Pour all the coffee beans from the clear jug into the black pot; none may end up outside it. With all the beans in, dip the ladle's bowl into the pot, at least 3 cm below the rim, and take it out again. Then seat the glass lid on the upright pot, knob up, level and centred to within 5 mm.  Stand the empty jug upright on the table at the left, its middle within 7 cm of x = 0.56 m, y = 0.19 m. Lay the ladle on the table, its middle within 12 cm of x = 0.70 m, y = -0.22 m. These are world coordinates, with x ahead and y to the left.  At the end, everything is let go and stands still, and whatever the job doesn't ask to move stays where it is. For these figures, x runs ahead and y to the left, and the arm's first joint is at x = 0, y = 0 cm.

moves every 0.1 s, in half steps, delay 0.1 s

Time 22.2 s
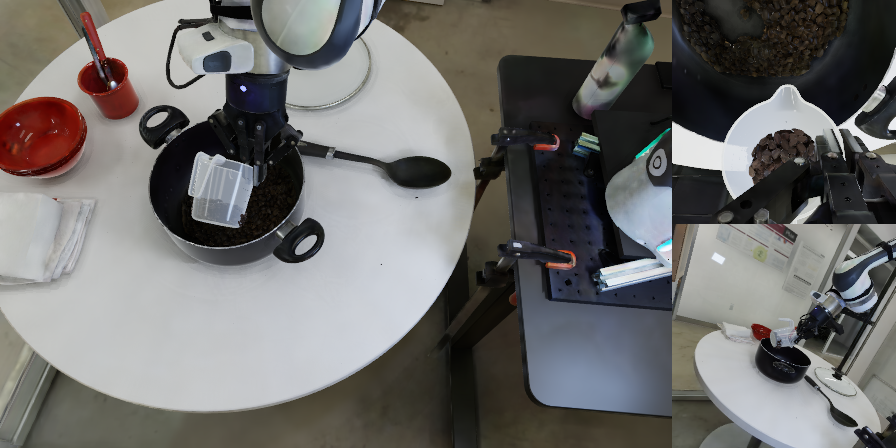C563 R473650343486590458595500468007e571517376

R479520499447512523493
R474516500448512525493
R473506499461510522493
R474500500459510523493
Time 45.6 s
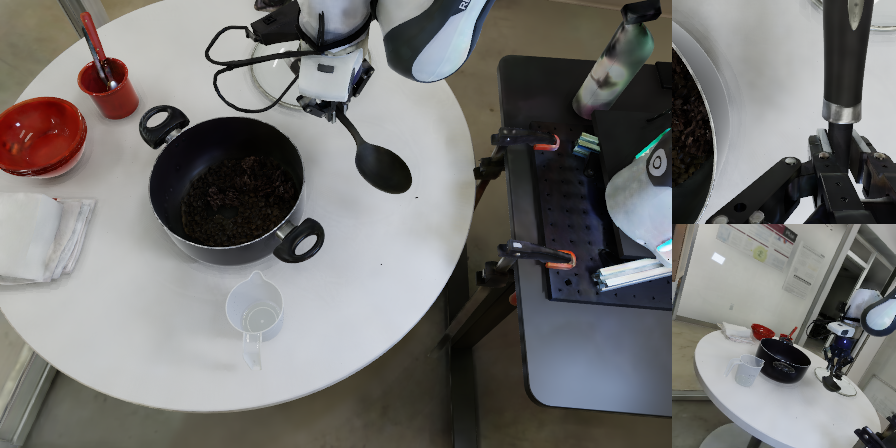C563 R502664384501599514585491552016e570510363

R478454505514562499490
R475456505514564499490
R471456503514564499490
R469456500514564499490
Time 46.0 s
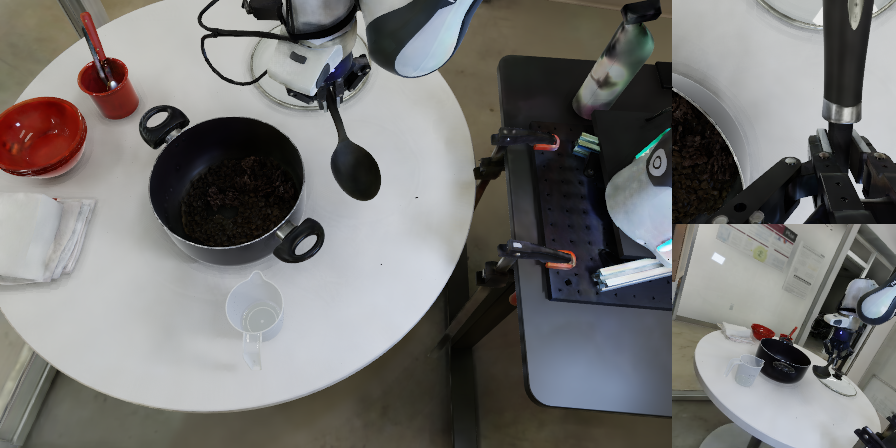C563 R499657384505598519596490526016e571507358

R467458498514562499490
R468458495514562499490
R469462494514562499490
R468464493514564499490
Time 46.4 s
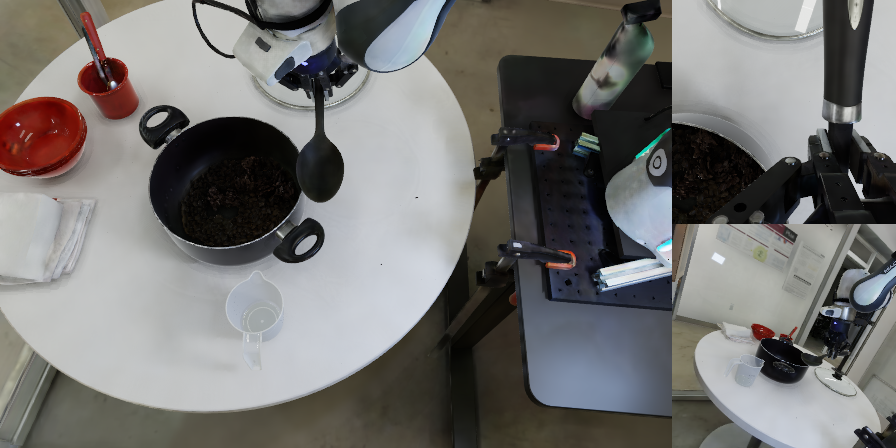C563 R495651383510597523599490497016e571506354

R468468490514564499490
R467472488514564499490
R467478486513562497490
R466484481513562497490
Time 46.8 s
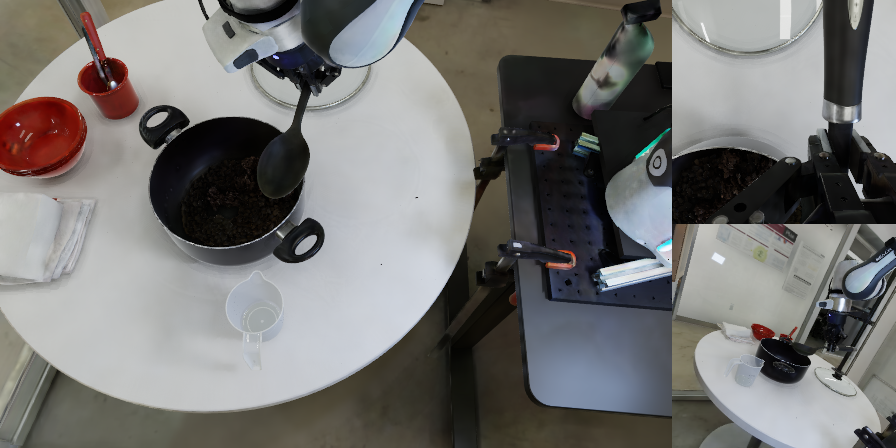C563 R492645381516596525594492468016e570506351

R465492477513562497490
R464500475513562497490
R470508483510548497490
R472512485510542497490
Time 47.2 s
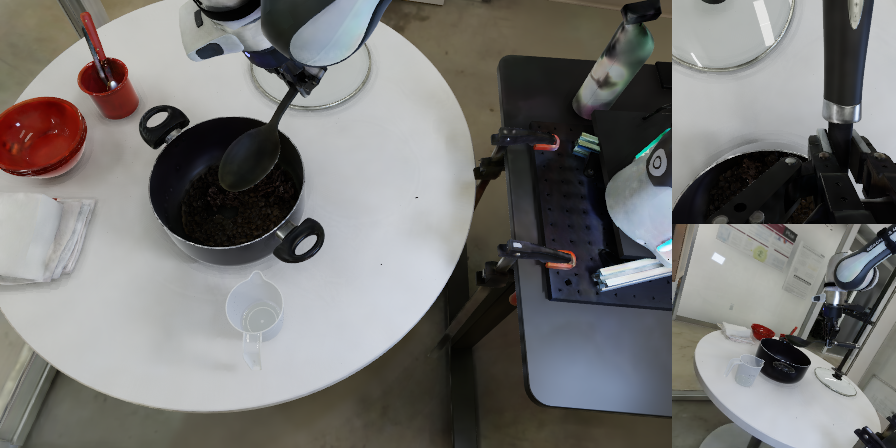C563 R489641377522594524582496443016e568507349

R476514486507540496490
R477514485507538496490
R480512485507534496490
R480514485507530496490
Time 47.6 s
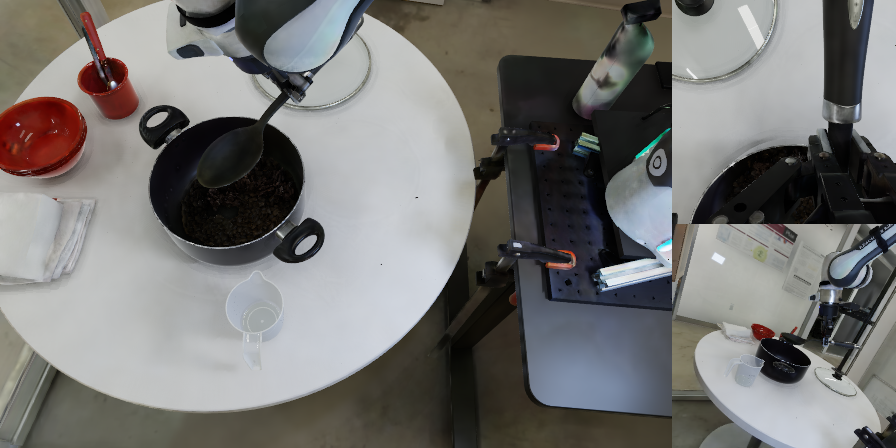C563 R486642375525594523572498430016e565509348

R482514484506530495490
R480514482506530495490
R484514487506524495490
R486512493505518493490
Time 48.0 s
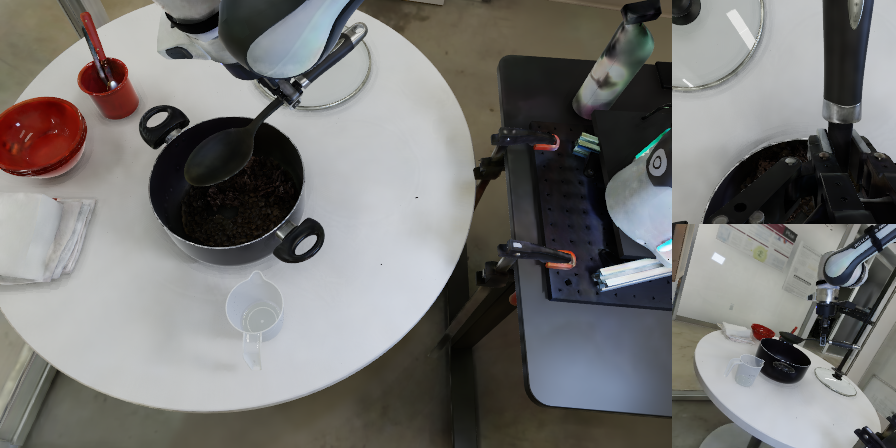C563 R485642373527594522564500423016e563510347

R491512495503514495490
R490510498503510495490
R493510498503510495490
R493510498503508495490
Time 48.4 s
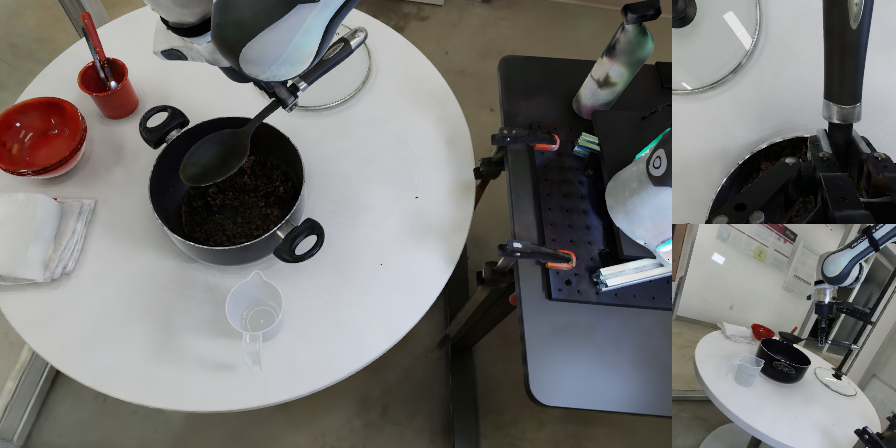C563 R484643372528593522561500421016e562511347

R492510496502506496490
R493508498
R496504501
hold
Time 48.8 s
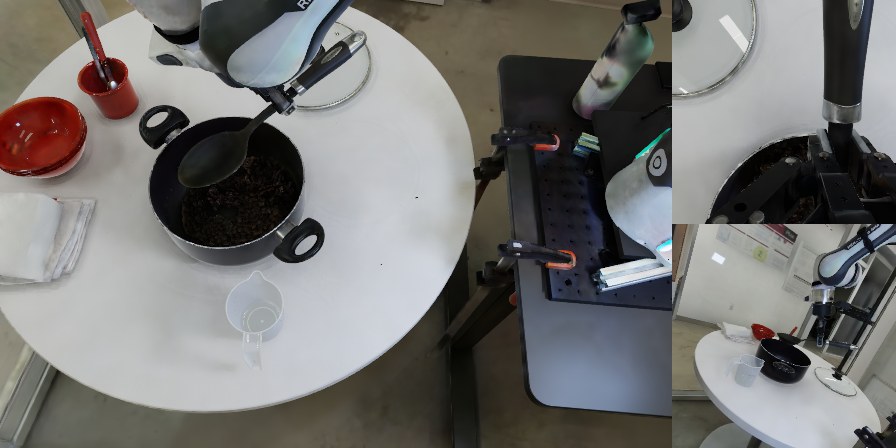C563 R484644372531593522559500419016e560513347

hold
R503496500
R503496497
R503498497
R503498497
R503498497
R503498497
R503498497
R504498499
R504498499
R504498499
R504498499
R504498499
R504498499
hold
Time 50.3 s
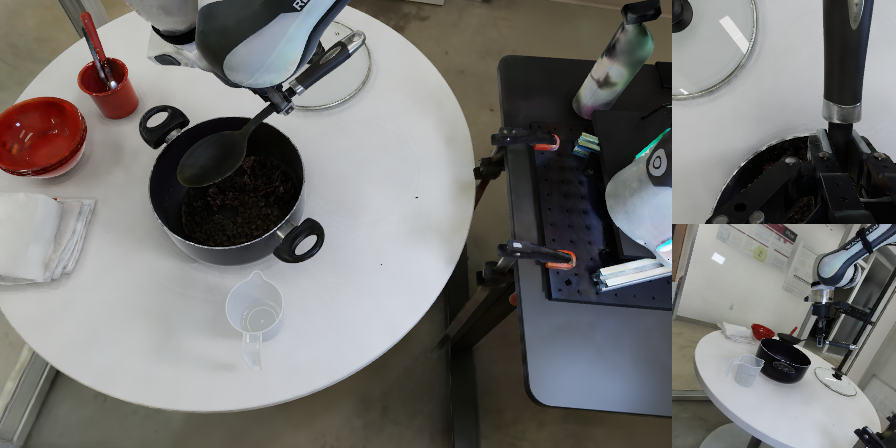C563 R483644372531592522558500419016e560514347

hold
hold
hold
hold
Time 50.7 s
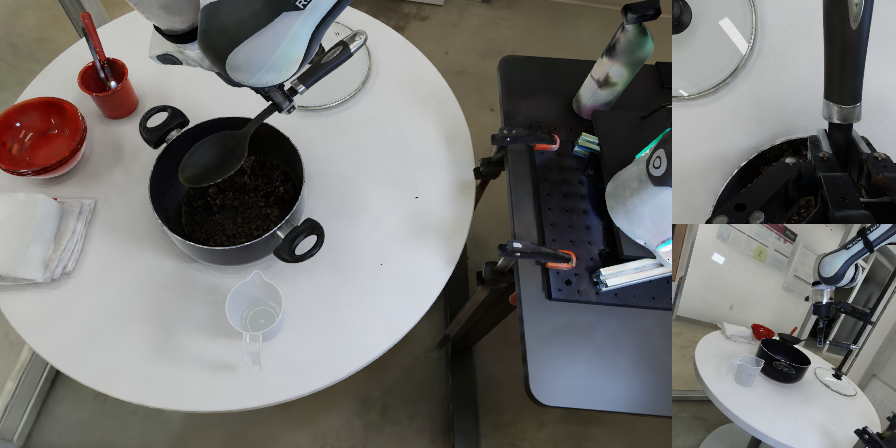C563 R484644372531592522558500419016e560514346

hold
R491518495505500493490
R482536491511500485490
R477556488516500476490
R467568488521500475490
R465562498519502479490
R464558506520502481490
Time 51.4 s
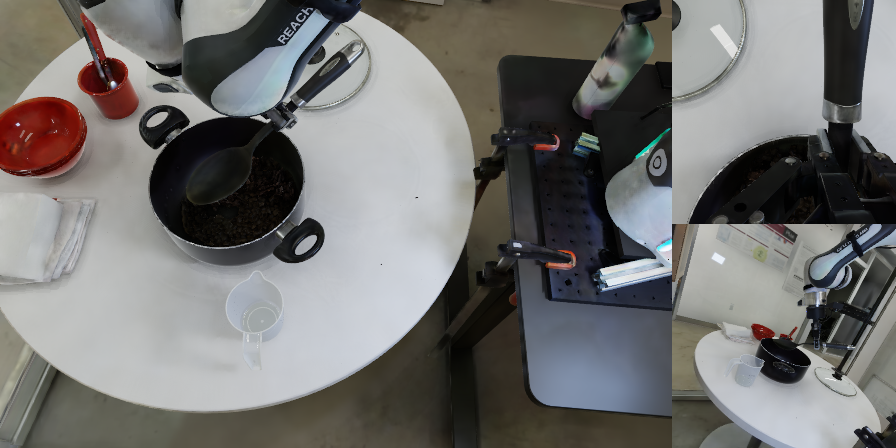C563 R484649368539588526559498419016e555519345

R467550514519502482490
R467542517520502483490
R470536514518500488490
R473532514517500489490
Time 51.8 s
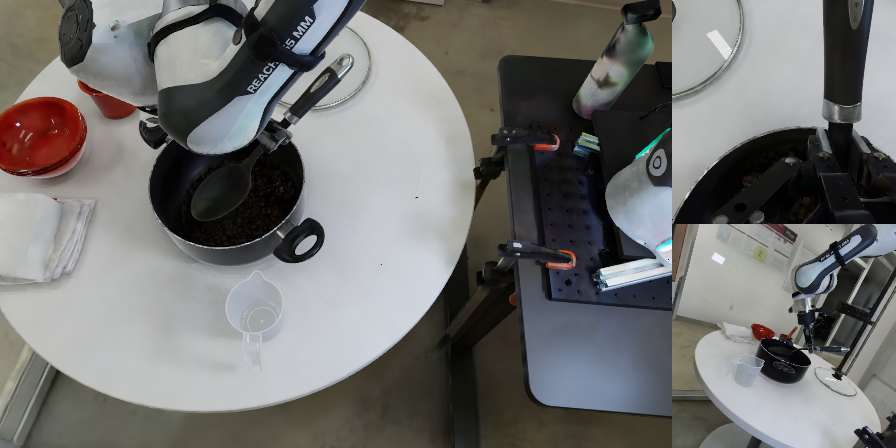C563 R482655367546584530558497419016e548528343

R477528513517500489490
R479526515517500489490
R479526515515500490490
R480528514515502490490
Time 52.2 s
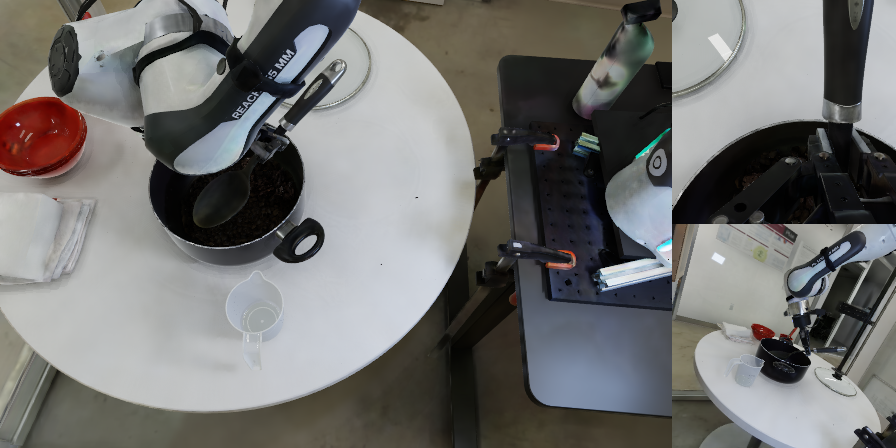C563 R480658366550580533559497419016e544534341

R483522514515502493490
R484516516513500494490
R486512517512500495490
R487508516510500497490
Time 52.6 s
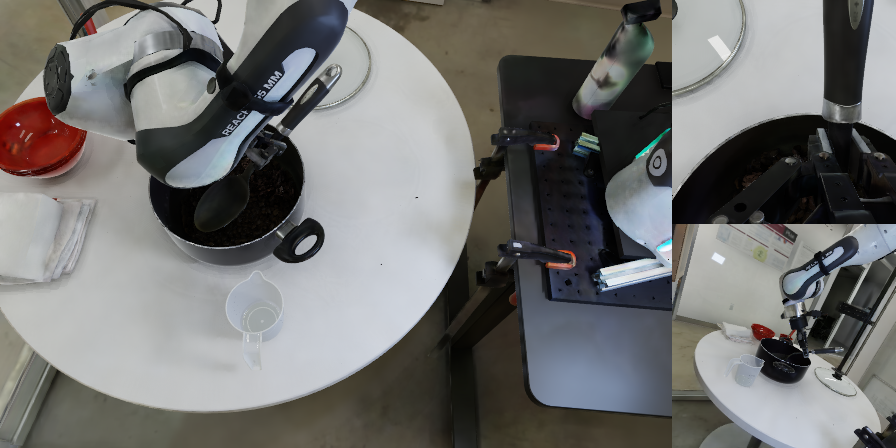C563 R479660366552578534558497419016e542538341

R490506516510500497490
R490506516510500497490
R492508512509500498490
R494508508
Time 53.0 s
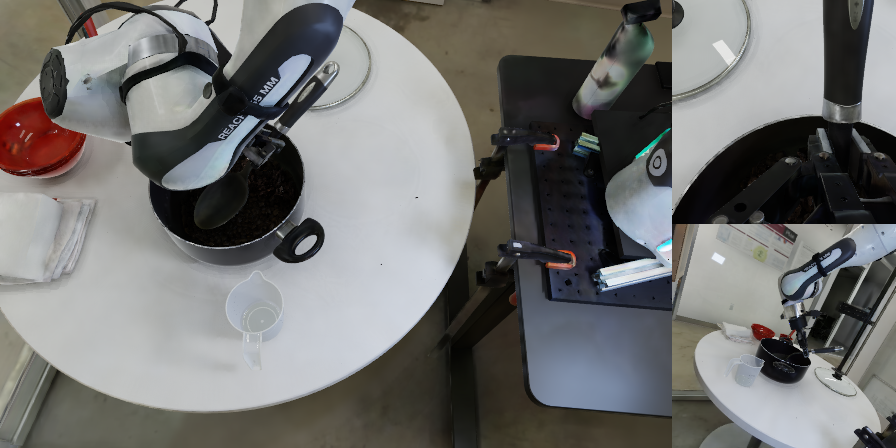C563 R479660367553577536558498419016e541540340

R497506503
hold
hold
R501496502
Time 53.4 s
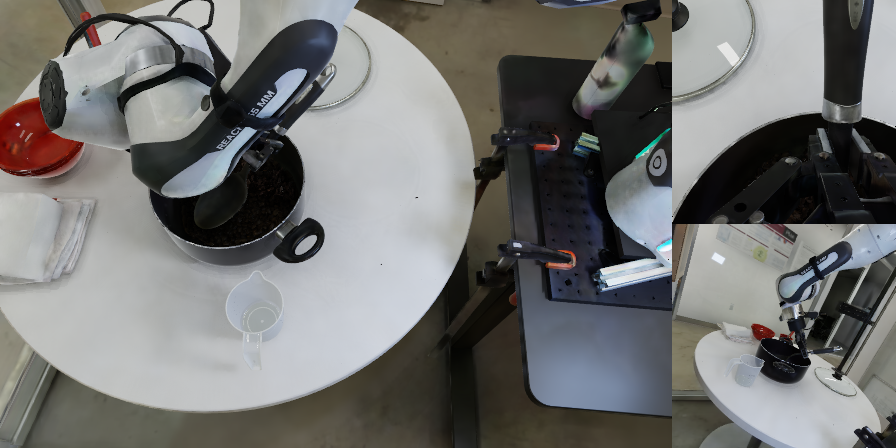C563 R478662368553576538558500419016e540542339

R503496500
R503496500
R504496499
R504496499
R504496499
R504496499
R504496499
R504496499
R504498499
R504498499
R504500499
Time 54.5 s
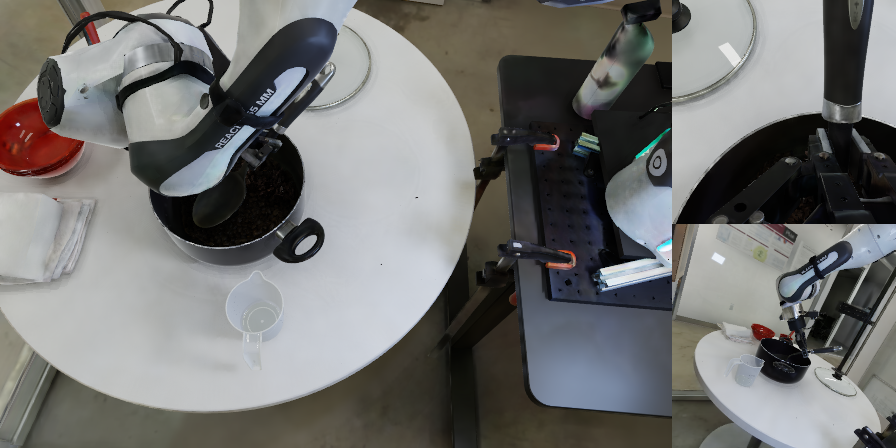C563 R477661368553576538558500419016e540542339

hold
hold
hold
hold
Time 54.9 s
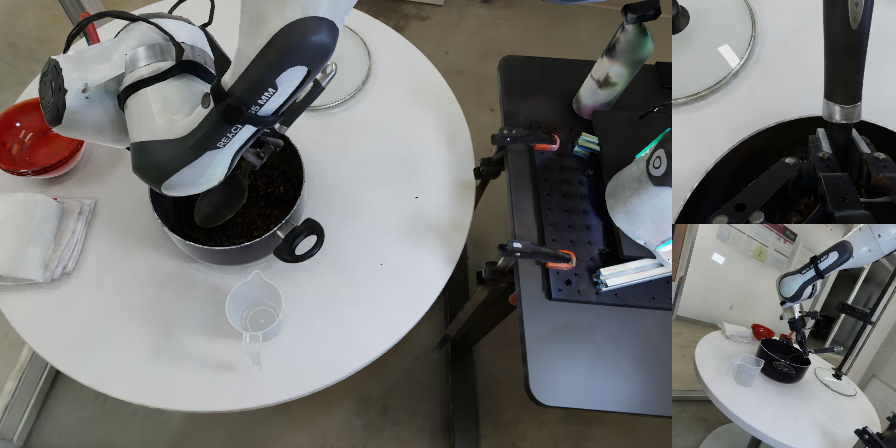C563 R478661368553576538558500419016e541541339

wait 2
R499480508499506506490
R500458518498514510490
R499434530497522515490
R501420536498528520490
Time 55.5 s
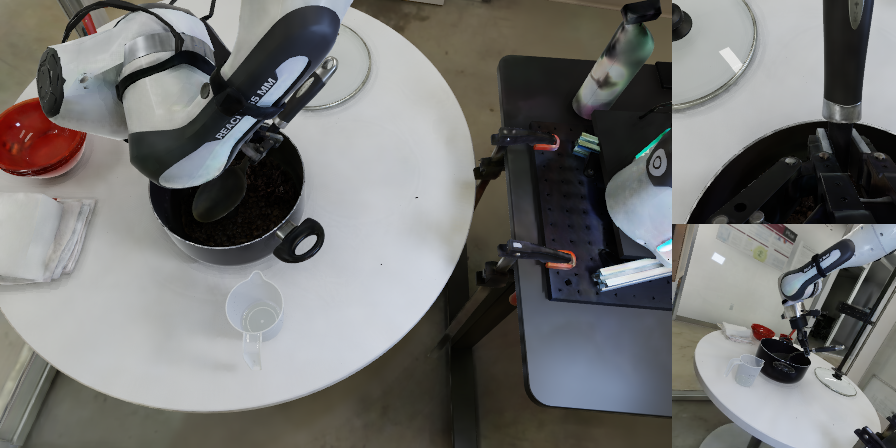C563 R478658370553577537556501417016e542539341

R499420543498534523490
R497424544498536525490
R490444550497540528490
R483460558497544531490
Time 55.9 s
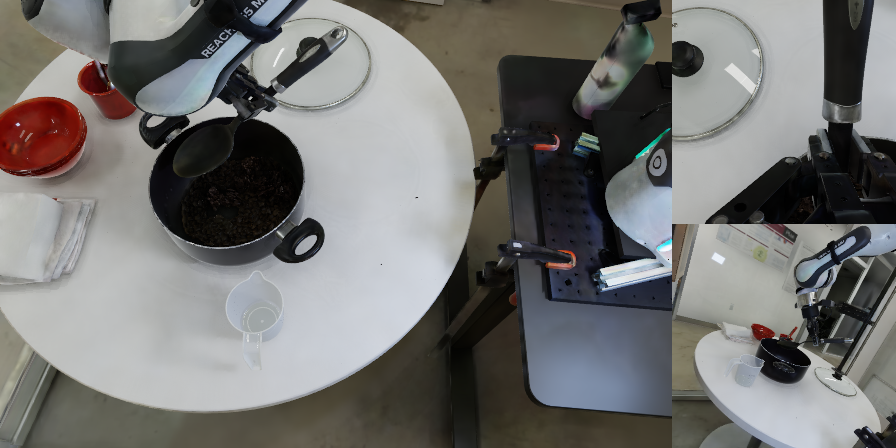C563 R477645377550582528542505410016e546531346

R474490563498546533490
R465514565498546533490
R458538563498546533490
R455554558499544530490
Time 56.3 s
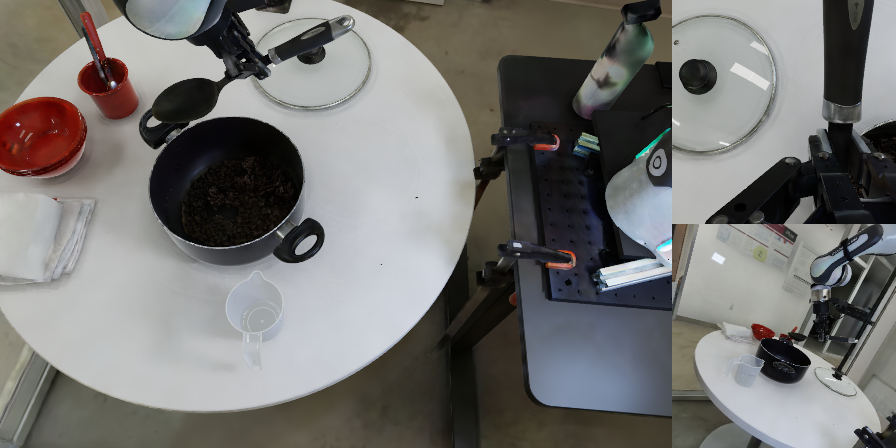C563 R474642388542589517520509402016e550527351

R450570552500544528490
R447580549500542528490
R444590546500542528490
R445594543499540527490
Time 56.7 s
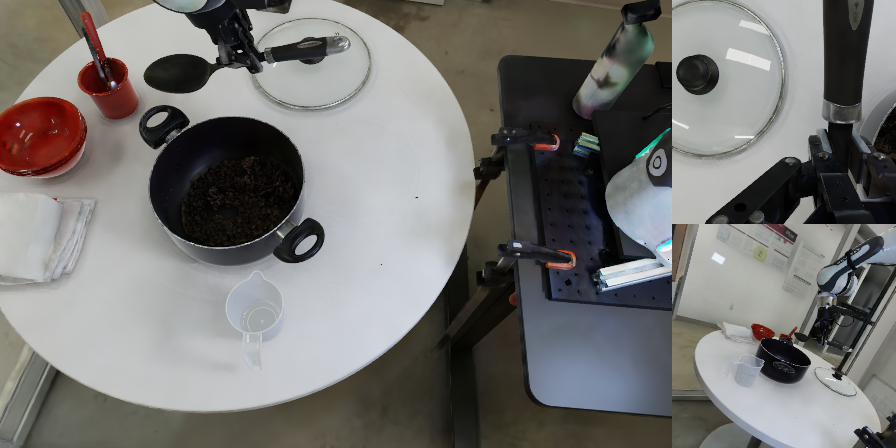C563 R470649396531595508498509400016e550529357

R445596540500540526490
R445598537500538526490
R447600533499538524490
R449602529499536524490
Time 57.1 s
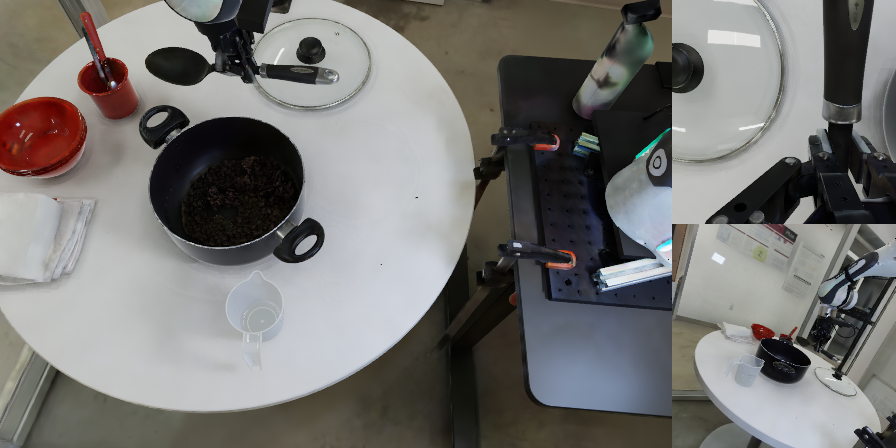C563 R466661402520598503478507403016e548535362

R450602528501536523490
R452598527501534523490
R457576520501526517490
R462568516500520513490
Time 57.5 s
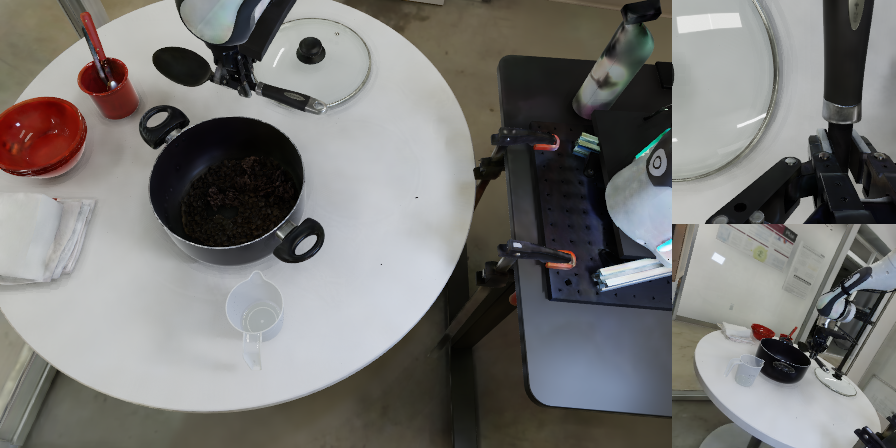C563 R462674405510600500461504408016e546542365

R465558514499516511490
R465554511499514511490
R468552511500512510490
R471546509499510508490
